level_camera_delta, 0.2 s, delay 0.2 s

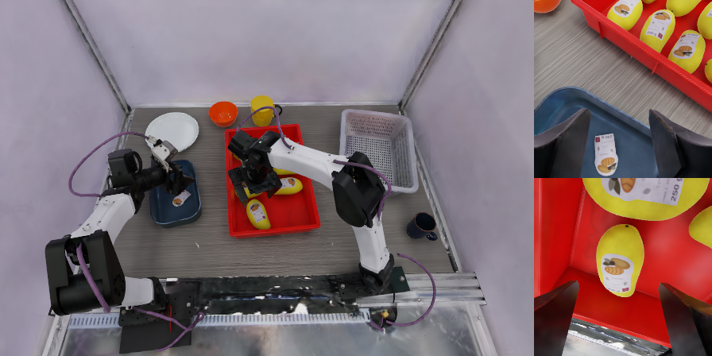R -32 824 437, -19 98 10, 88 13 45, 79. L -250 770 494, 65 37 66, 71 0 -70, 58. Camera 923, 0 85 52, 100 0 0

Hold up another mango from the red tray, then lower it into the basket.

R499510500501501502501 L500500500500500500501
